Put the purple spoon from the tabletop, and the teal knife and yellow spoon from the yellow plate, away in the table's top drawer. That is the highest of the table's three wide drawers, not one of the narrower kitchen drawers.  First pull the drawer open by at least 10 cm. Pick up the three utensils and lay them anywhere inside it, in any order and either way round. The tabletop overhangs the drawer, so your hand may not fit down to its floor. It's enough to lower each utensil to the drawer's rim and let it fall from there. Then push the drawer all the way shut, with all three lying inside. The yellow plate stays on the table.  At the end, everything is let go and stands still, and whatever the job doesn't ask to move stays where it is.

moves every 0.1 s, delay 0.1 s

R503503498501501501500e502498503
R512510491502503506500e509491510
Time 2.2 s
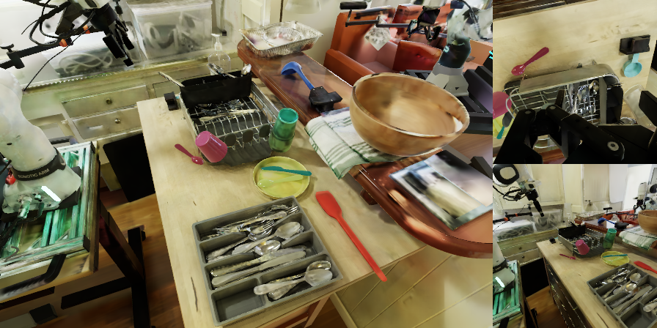C544 R412585455525594522477484596085e296521376

R525522480506507512500e520481522
R541536465510511518500e536470534
R555549449515516522500e553462542
R565560431519521524500e573458545
R568570412522527523500e591459540
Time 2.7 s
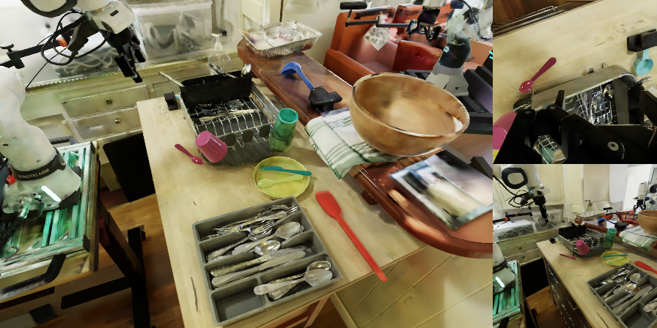C544 R424597441510594532497468595085e306515384

R565578392524532521500e605465529
R547556420517524514500e583476517
R539560408517527511500e588484505
R528566395516532509500e590492493
R513577371516539508500e593499481
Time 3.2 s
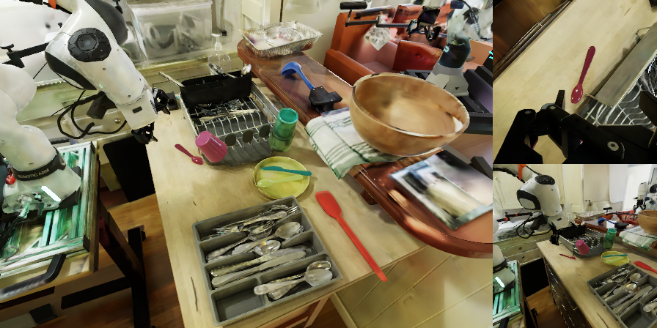C544 R439623404508585552540449576085e334506391

R505560399511529505500e572502482
R491563397508529504500e569508474
R480561402506529504500e562513469
R469561402504530503500e556516464
R463555412503527503500e547517465
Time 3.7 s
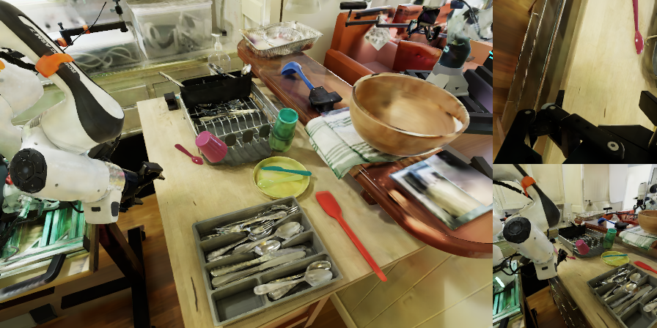C544 R432647363526579555570445545085e356507383

R471541436501519502500e534514472
R487523464500510501500e522510483
R501510484499504500500
R508501493
R509498496
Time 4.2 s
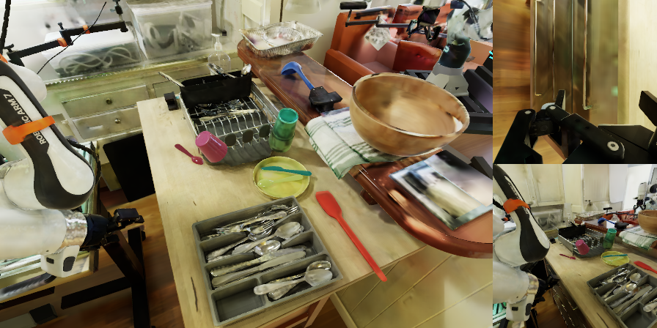C544 R423658348532579552578447533085e365510375

R507498497
R506499498
R505499498
R503500498
R501500499
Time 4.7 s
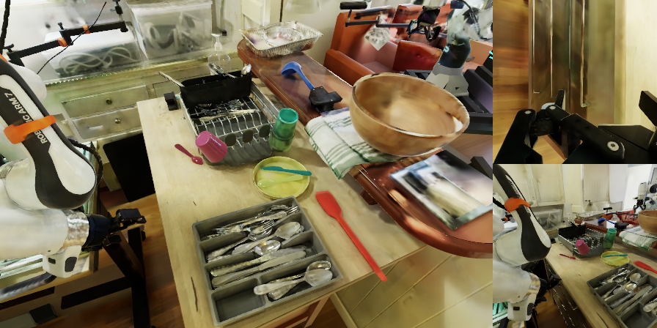C544 R425657348533579551578446532085e366510376

hold
hold
hold
R505512496504498497460
R510524493507496495460
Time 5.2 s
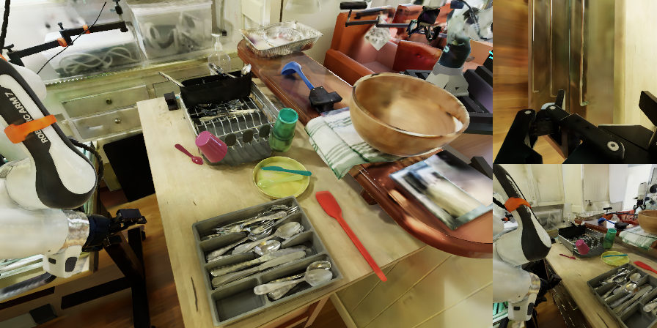C544 R425658347534579551577446533083e369512374

R514536489511495493460
R516545486514493492460
R518550484515493491461
R514540487513494493470
R516539489513494493479
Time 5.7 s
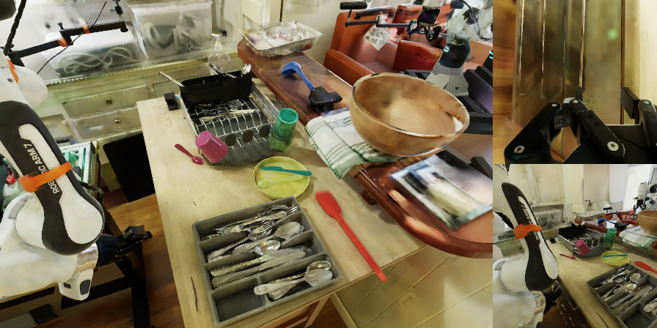C544 R430671343538570561570435531039e383523364

R519537491514493491487
R522537491515493490500
R523539498514495491500
R522539505512496493500
R516528508509497495500
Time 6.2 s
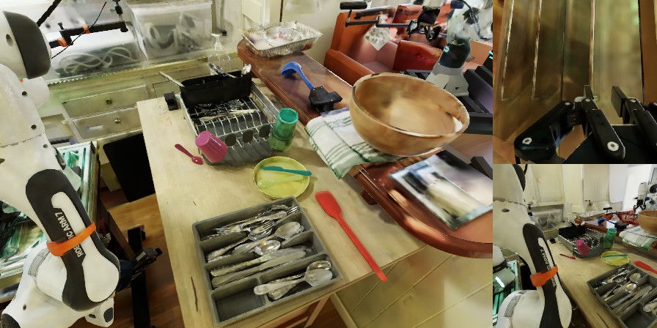C544 R436685341539558571561426527026e394540352

R515520514507498497500
R513511516505499498500
R512506516504500498500
R508503513503500498500
R506504511
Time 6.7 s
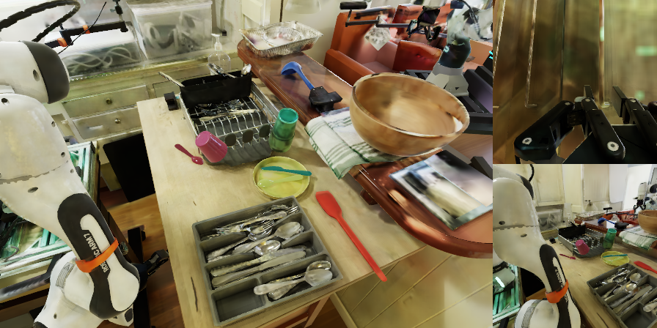C544 R441692347539554574559423526026e398548349

R505505510
R504505508
R504506508
R503506508
R503505506
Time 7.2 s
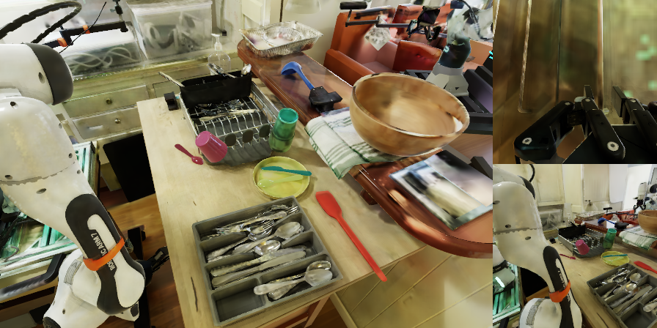C544 R443694350539553575558423525026e399550349

R502504506
R502504505
R502503504
R501503503
R501502502
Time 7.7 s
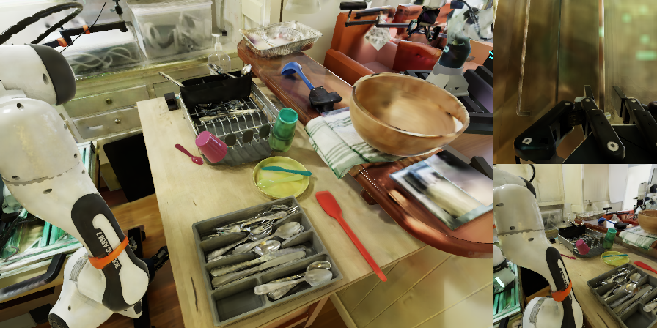C544 R444695351539553575558423525026e400550350

R500502502
R500501501501500501475
R500501501501500501475
R500501501501500501476
R500500501501500501485
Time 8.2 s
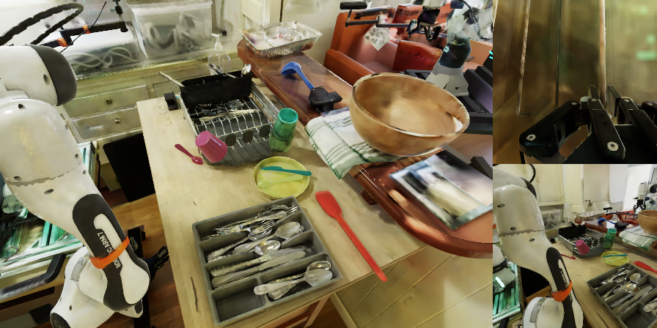C544 R444695352539553575558422525007e400551350

R499501500501501501494
R499501500501501501493
R499501500501501501493
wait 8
R492501497500500503493
R485501494499500506493
R472501489498499510493
R458501483497498515493
R445501478496498519493
R437502474495497521493
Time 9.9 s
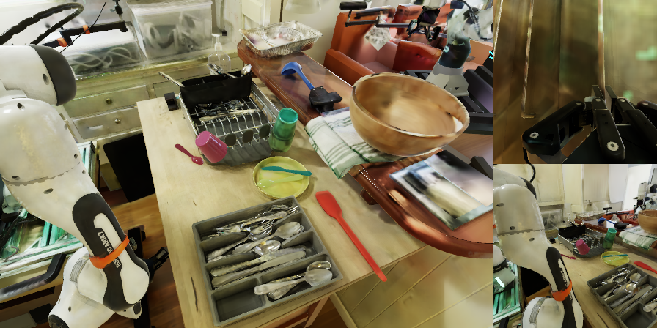C544 R440695350535556576563426525007e400550350

R444502477494498518494
R444502477494498518494
R444501477493498519494
R455501482494499516494
R457501483494499514494
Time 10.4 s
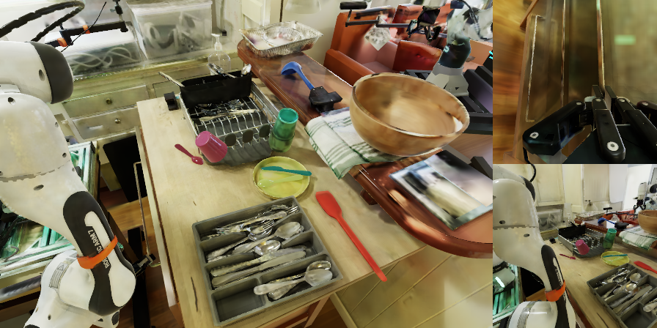C544 R424695344522563575573439530007e399548351

R458501483495499512494
R465501486496500511494
R464501486496500510494
R465501486496500510494
R466501487496500509494
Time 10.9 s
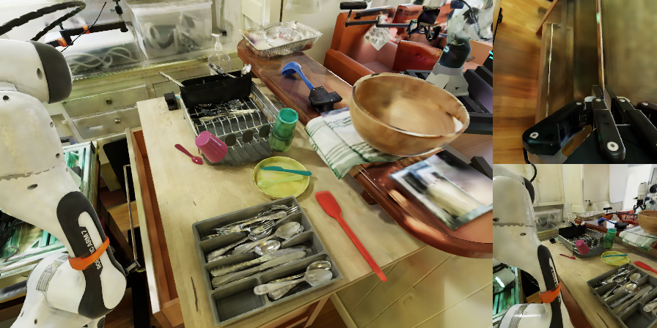C544 R416695340518565574577444531007e399547351

R468501488496499509494
R470501489496499508494
R472501489496500508494
R473501490496500508494
R474501490497500508494
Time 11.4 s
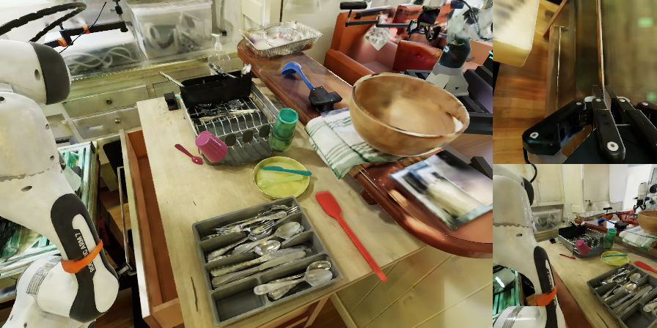C544 R411695338515567573579447532007e398547350

R474501490497500508494
R476501491497500507494
R479501492497500507494
R481501493497500506494
R483501494497500506494
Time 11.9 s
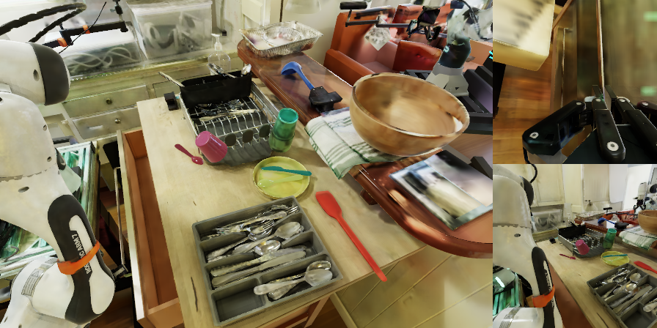C544 R409695337514567573580449532007e398547350

R483501494497500506494
R483501494497500506494
R483501494497500506494
R483501494497500506494
R483501494497500506494
R483501494497500506516
R483501494497500506516
R483501494497500506515
R486498497499500505507
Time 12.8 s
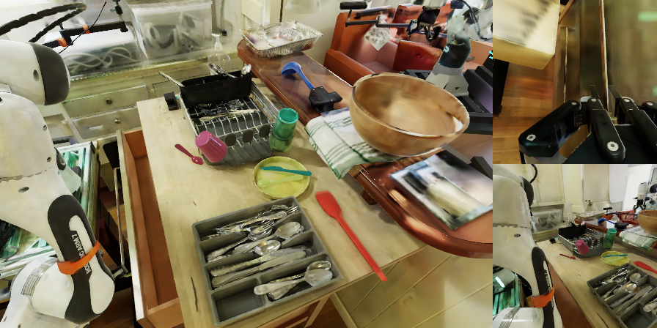C544 R407696336513569571581451533023e398547350

R489497499500500503500
R491497500
R492497501
R494497501
R496497502
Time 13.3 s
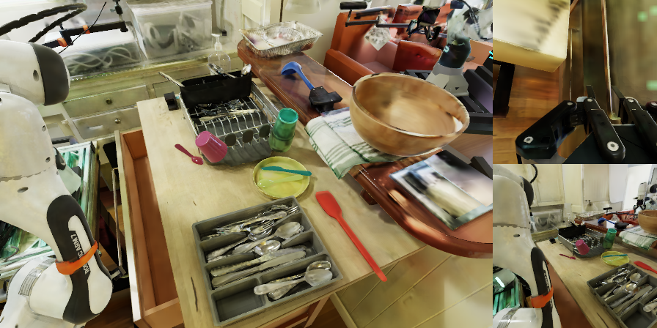C544 R405696335511570571582453533022e398547350

R498497503
R500497504
R500489497
R500481489
R501471489495502500500
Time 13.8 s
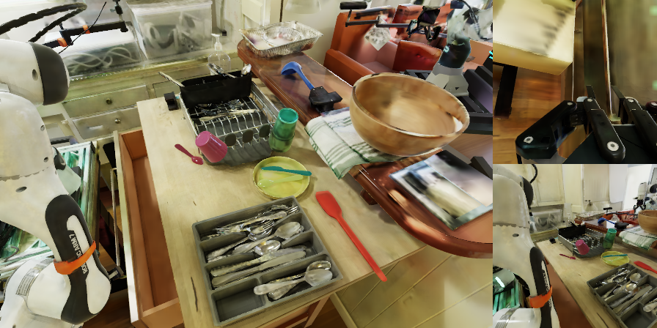C544 R404695334509570571582454534022e397544352

R503462491491504500500
R505452498484506501500
R509444507480508501500
R515440518477509500500
R518438525477509499500
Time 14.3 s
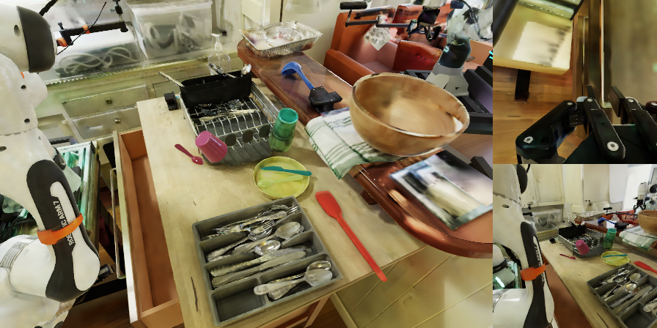C544 R402683330508584554586467538022e389530362

R525439537481507497522
R532440545485504495522
R535449547490502493520
R536457544493501492512
R534464540495500493500
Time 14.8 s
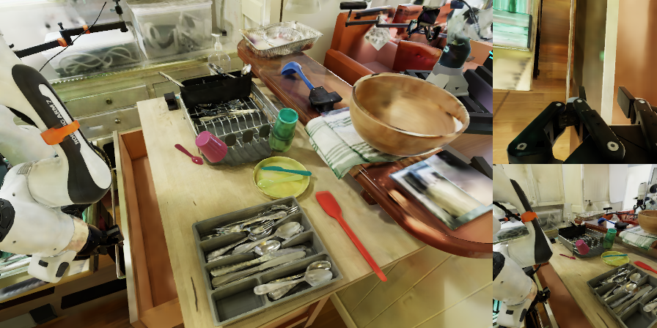C544 R411666344510593535587475542044e369511379

R526474527497501494500
R527476526497500495500
R529476526496500496500
R533474530496499496500
R529477524497500496500
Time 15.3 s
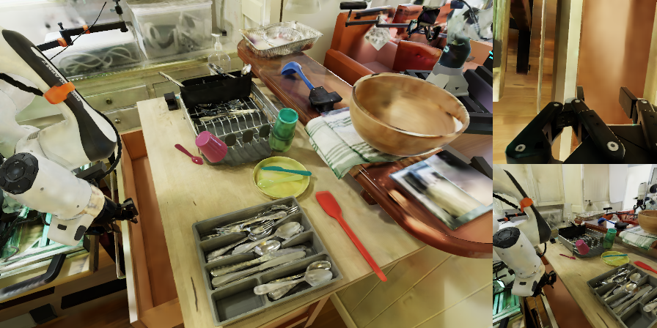C544 R419659355512595530586475545044e356507383

R528477527497500496500
R527477528496500496500
R529476534496499496500
R524480527497500496500
R522481530497499496500
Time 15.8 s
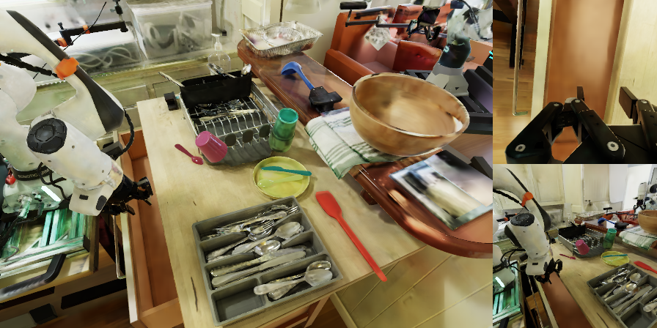C544 R427653366514596525584475549044e348505385

R520482533496499496500
R521481539495499496500
R517484532496499497500
R514485534494498496500
R512486536491496495500
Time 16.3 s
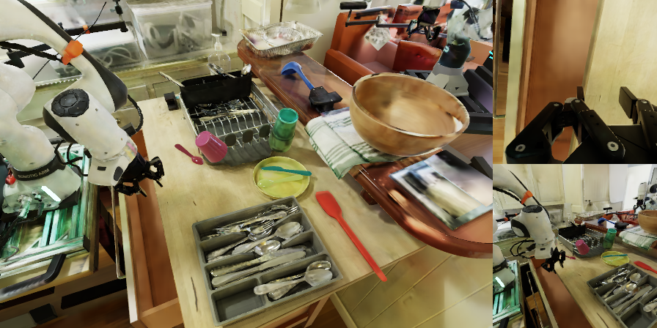C544 R432649378516597519581476553044e344505389

R512487542489495494500
R509489533492497495500
R506491533491497495500
R504492533490496495500
R503493539488495495500
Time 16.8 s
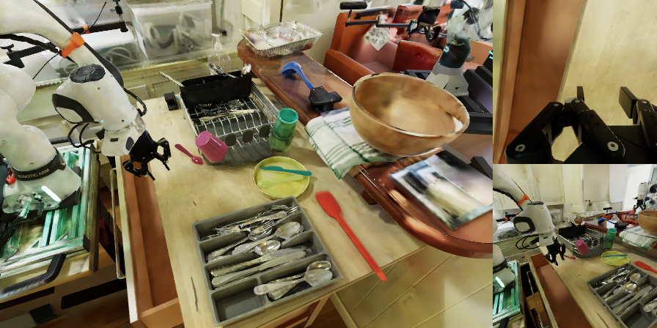C544 R435646393521597508575479562044e340504394

R502494530491497496500
R501494530491497496500
R501495530490497496500
R501495536488496496500
R502496528491498497500
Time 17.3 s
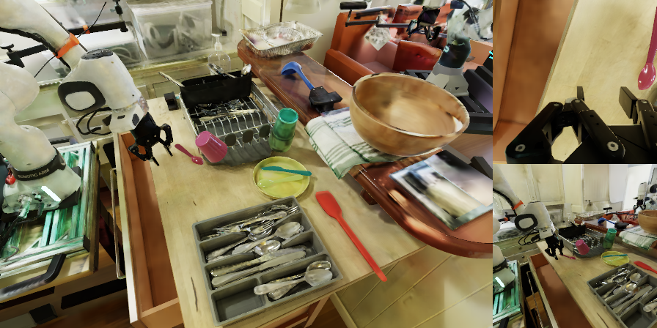C544 R434646408526596497569484570044e337505402

R502496529490498496500
R503495531489497496500
R503495538487496495500
R506494531490497496500
R508493530490498496500
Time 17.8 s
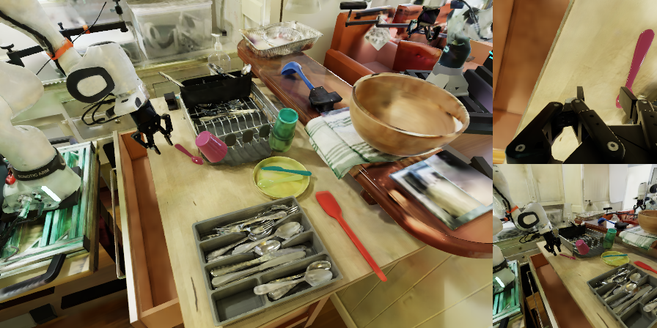C544 R431647422533593486563489577044e333507413

R509493527490499497500
R509493527490499498500
R508493526491499498500
R509493523492499499500
R509493517493500499500
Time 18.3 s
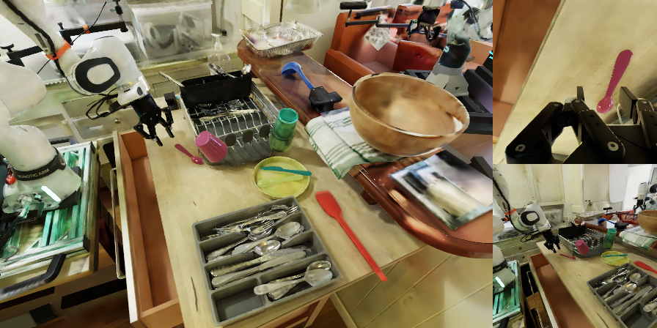C544 R431647430537591480559493580044e330509420

R509493515494501500500
R509494515495501500500
R508494516495501500500
R508494516495501500500
R508494516495501500500
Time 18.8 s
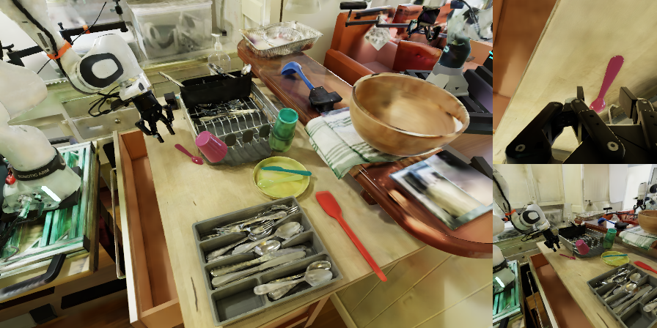C544 R431647434538589477558497581044e328511423

R508493516496501499500
R508493513497501500500
R508494511497501500500
R508494509498502500500
R508494509
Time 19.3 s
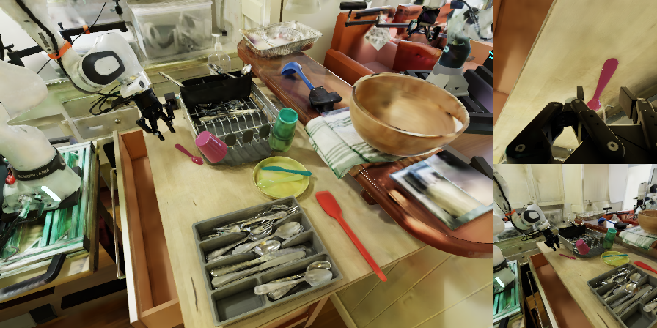C544 R431647436539588475557498582044e327511424

R508494508
R507494509
R506495508
R504497505
R501499502
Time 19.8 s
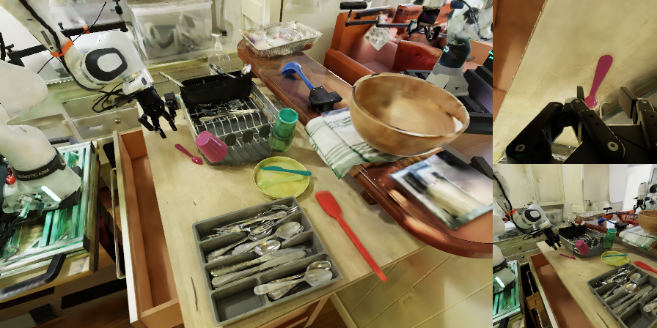C544 R433645438540588473558499581044e328512425

hold
R498502500
R498502500
R498502501
R498501500
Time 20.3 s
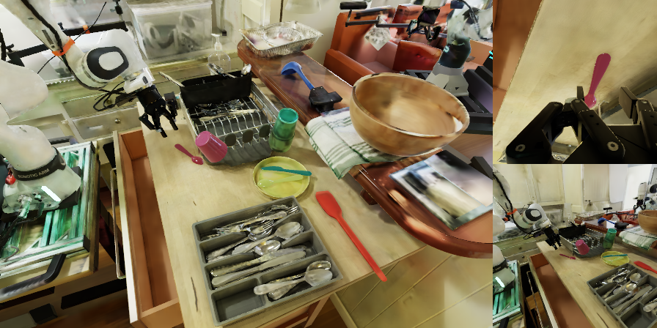C544 R433645438539588473559499581044e328512426

hold
hold
hold
R504511499
R508522499
R513528499500500500500
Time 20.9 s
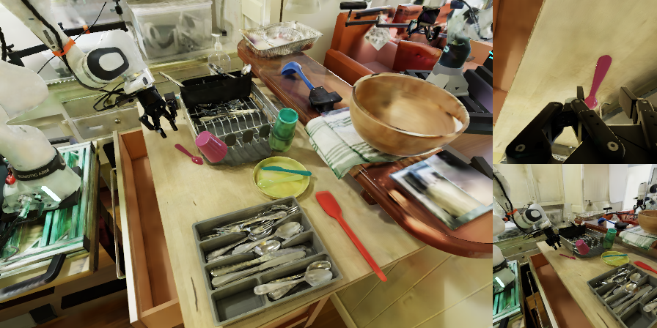C544 R433647437538588472559500580044e330512427

R516527502
R517523504502501499500
R513514507
R510511508503499498500
R507509508503499498500
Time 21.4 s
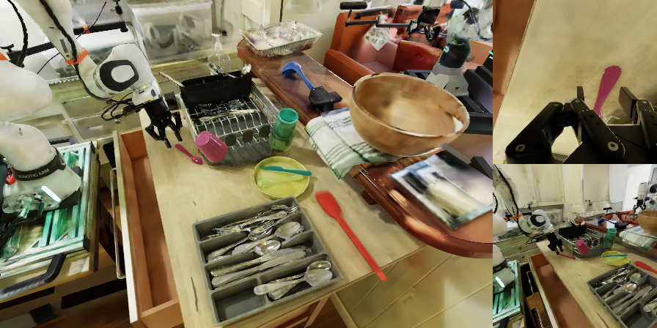C544 R436656436536589470561502579044e339515435

R506507507502499498500
R506507506502499497500
R507507506502498497500
R507506505502498497500
R508506504501499496500
